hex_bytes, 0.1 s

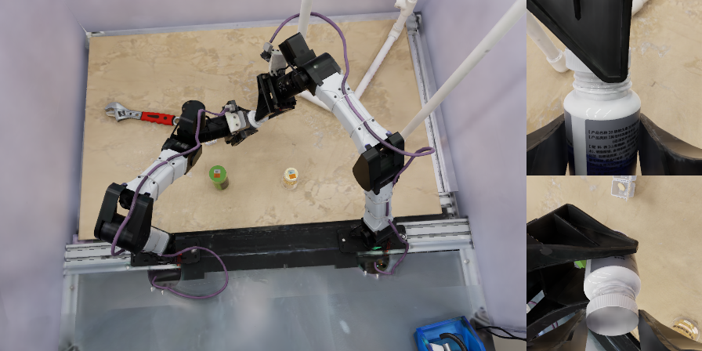R -6 997 452, -68 73 -3, 66 64 40, 38. L -38 1042 450, 90 24 36, 31 22 -93, 50. Camera 1215, -1 96 27, 100 1 0

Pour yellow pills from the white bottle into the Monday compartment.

7FB8007FD8067F8811FFF7A78047D1800800800E6C
